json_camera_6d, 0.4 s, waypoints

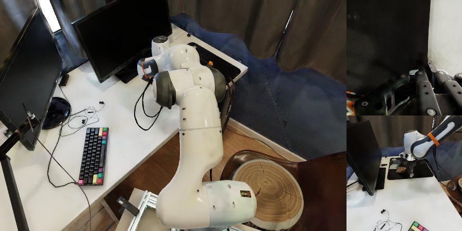R -46 -129 1364, 3 59 81, -70 59 -40, 9. Camera 1044, -1 -59 -81
{"arm": {"position": [-0.046, -0.129, 1.364], "rotation": [0.711, 0.555, -0.432, -0.703, 0.585, -0.404], "gripper": 0.009}}

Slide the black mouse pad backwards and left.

{"arm": {"position": [-0.139, -0.057, 1.308], "rotation": [0.722, 0.551, -0.419, -0.692, 0.589, -0.417], "gripper": 0.000}}
